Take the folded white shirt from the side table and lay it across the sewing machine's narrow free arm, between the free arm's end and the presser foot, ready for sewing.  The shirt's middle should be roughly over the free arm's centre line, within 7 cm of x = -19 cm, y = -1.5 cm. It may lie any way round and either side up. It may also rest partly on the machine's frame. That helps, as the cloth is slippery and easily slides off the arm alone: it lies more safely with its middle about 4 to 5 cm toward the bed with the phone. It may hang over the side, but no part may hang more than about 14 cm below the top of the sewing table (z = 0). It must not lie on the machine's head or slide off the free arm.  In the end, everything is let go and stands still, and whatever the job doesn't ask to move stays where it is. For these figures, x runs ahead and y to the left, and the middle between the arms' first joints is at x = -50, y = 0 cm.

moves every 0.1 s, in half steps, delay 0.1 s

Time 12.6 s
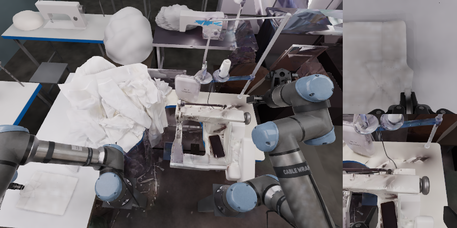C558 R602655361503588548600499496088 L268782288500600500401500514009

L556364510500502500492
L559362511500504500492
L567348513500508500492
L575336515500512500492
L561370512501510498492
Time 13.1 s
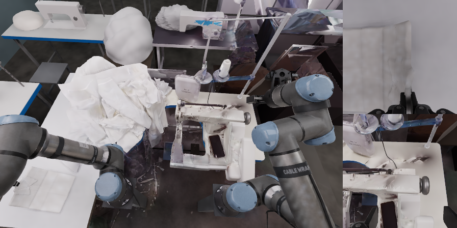C558 R602655361503588548600499496088 L277761290500600500401500516009

L564368514501512498492
L571366515500516500492
L580352519500522500492
L590342522500526500492
L572378518500520500492
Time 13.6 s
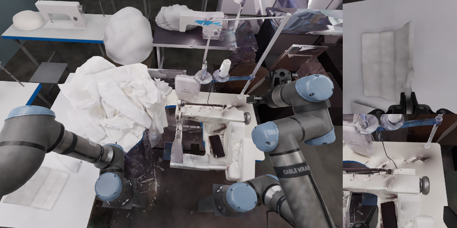C558 R602655361503588548600499496088 L287739292500600500403500523009

L578376518500522500492
L583374521500522500492
L595362525500526500492
L607354528500528500492
L585388522500522500492
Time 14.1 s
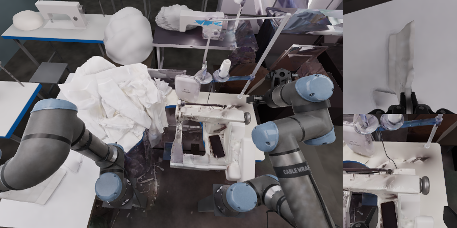C558 R602655361503588548600499496088 L299719295500600500406500535009

L590386525500522500492
L598386528500522500492
L611376533500526500492
L622370538500528500492
L597398530500522500492
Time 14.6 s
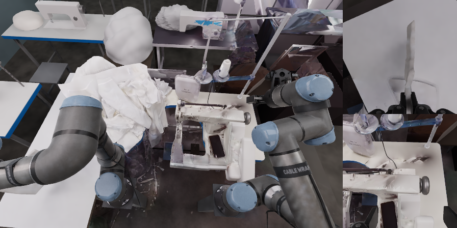C558 R602655361503588548600499496088 L314702299500600500411500546009

L602398533500522500492
L607396537500522500492
L619388543500526500492
L632382549500528500492
L603408540500522500492
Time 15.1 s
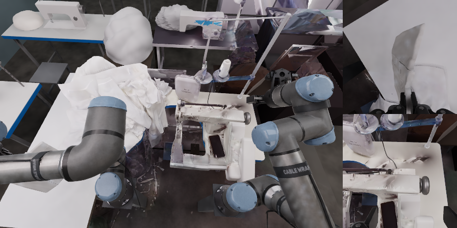C558 R602655361503588548600499496088 L328687304500600500417500555009

L608408542500522500492
L613406547500522500492
L625398553500524500492
L635392560500528500492
L606414548500522500492
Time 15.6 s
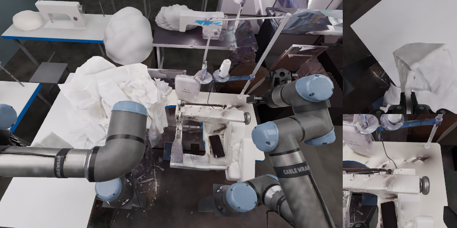C558 R602655361503588548600499496088 L348671312500600500425500566009

L608414551500522500492
L611410555500524500492
L622402565500526500492
L623400567500526500492
L620404568500524500492
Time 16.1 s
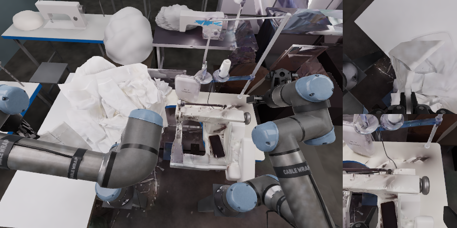C558 R602655361503588548600499496088 L365657320501600500434500575009

L606416561500522500492
L591426556500518500492
L568442543500514500492
L551456532500510500492
L532472520500508500492
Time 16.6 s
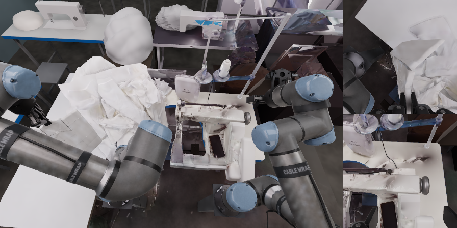C558 R602655361503588548600499496088 L380645329500600500442500582009

L519482512
L510490507
L505494503
L504496502
hold
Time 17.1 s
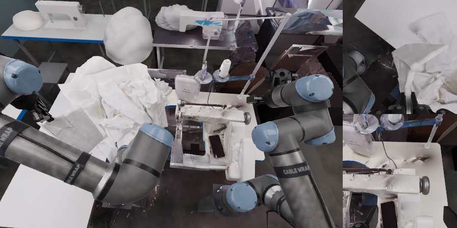C558 R602655361503588548600499496088 L383643331500600500445500583009

hold
L503502504
L509510513500510500492
L519524529500520500492
L532540547500536500492
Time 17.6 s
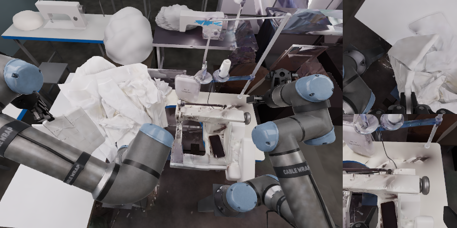C558 R602655361503588548600499496088 L384642332500600500446500584009

L552558566500552500492
L574574581500568500492
L597590593502582501492
L623604599502594501492
L650618599502604501492
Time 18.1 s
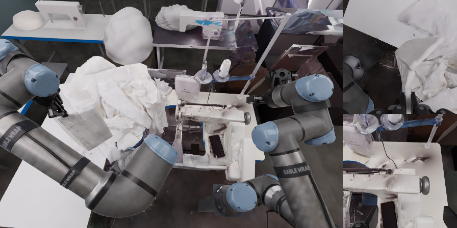C558 R602655361503588548600499496088 L392651342501600500471500596009

L676630591500612500492
L700640579500620500492
L660610555499594502492
L676614538499598502492
L687620519499602502492
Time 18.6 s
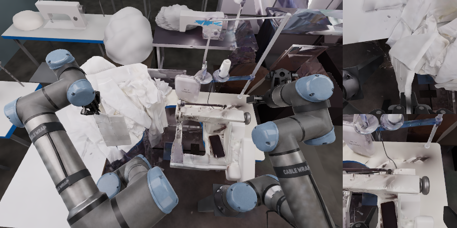C558 R602655361503588548600499496088 L415668355501600500522500598009

L712634500500612500492
L671608493500590500492
L679614472500594500492
L680616451500596500492
L691626429500604500492
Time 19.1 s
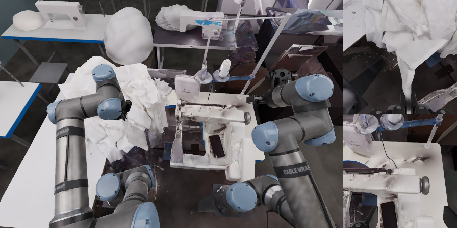C558 R602655361503588548600499496088 L444686356500600500570500571009

L691630407500608500492
L680628393500606500492
L660620385502598501492
L634608386502588501492
L607592392502576501492
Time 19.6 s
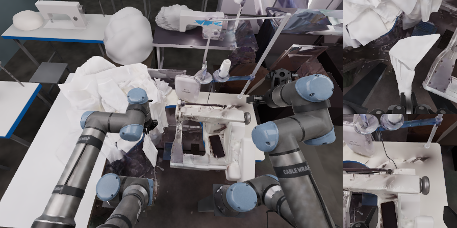C558 R602655361503588548600499496088 L472705343500600500597500525009

L581574408500560500492
L554554431500544500492
L534534454500528500492
L518520473500516500492
L509512487500508500492
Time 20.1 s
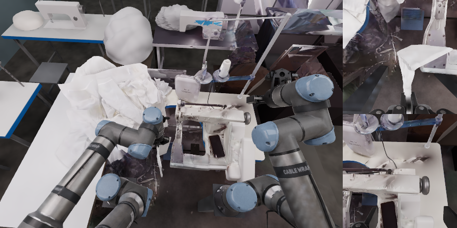C558 R602655361503588548600499496088 L484715331500600500600500496009

L504506493
L502504496
hold
hold
hold
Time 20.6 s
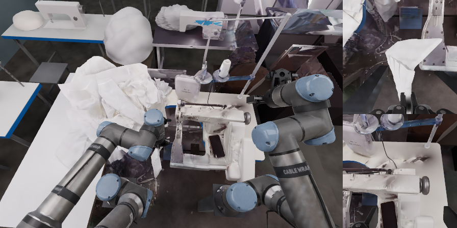C558 R602655361503588548600499496088 L485716330500600500600500493009

L503502504
L515502514
L536506531
L562512551
L590520571
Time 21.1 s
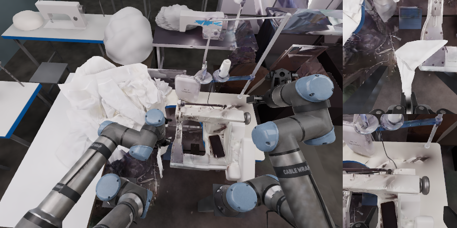C558 R602655361503588548600499496088 L486717331500600500600500493009

L621536584
L651556592
L678580592
L701608586
L719634572
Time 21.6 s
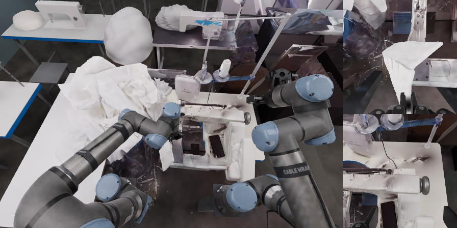C558 R602655361503588548600499496088 L505723343500600500600500493009

L672612549
L677632534
L680648515
L688672499
L648640495
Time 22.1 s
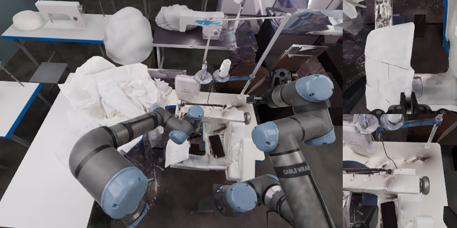C558 R602655361503588548600499496088 L533742351499600500600500493009

L643650481
L632650472
L625650464
L608638462
L581610466
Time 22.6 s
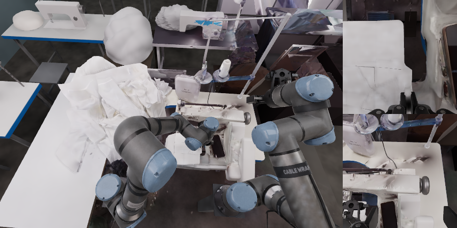C558 R602655361503588548600499496088 L555764348500600500600500493009

L554574477
L531544486
L517522493
L510512498
L504506500
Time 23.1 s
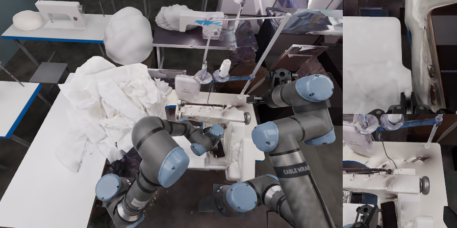C558 R602655361503588548600499496088 L562775344500600500600500493009

L504502502
hold
hold
hold
hold
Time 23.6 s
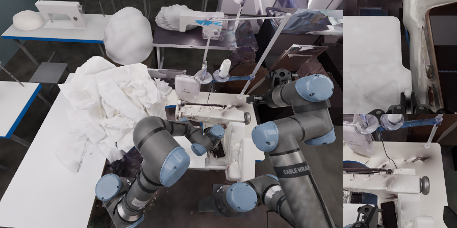C558 R602655361503588548600499496088 L563776344500600500600500493009

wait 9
L500502500500500500523
L500502500500500500523
L500502500500500500523
L500500500500500500523
L500500500500500500513
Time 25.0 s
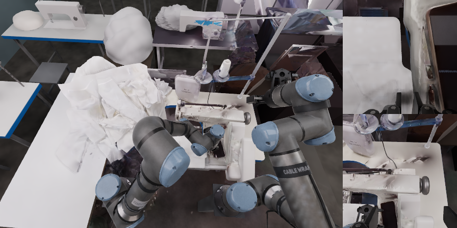C558 R602655361503588548600499496088 L563776344500600500600500493026

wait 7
L500484500
L500464500
L494428499500500500518
L488394501501500498518
L476362504501500498538
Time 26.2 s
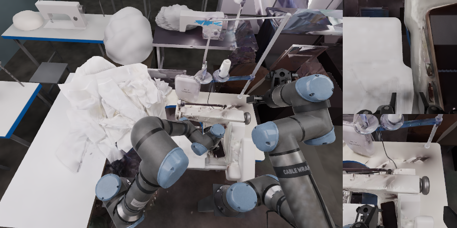C558 R602655361503588548600499496088 L563772344499600500600501493033

L464340505501500498538
L456340503500500500540
L452344503500500500537
L457372501500500500524
L463396502500500500517
